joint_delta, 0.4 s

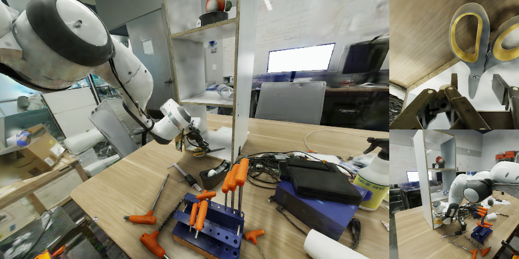R joints 23 66 -19 -78 -33 156 92, 775 61 46, 38 -40 -84, 71 71 -1, 45. Camera 203 -278 479, 73 53 -42, 55 -83 -8

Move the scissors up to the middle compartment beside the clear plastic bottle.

R480532513539506509477501
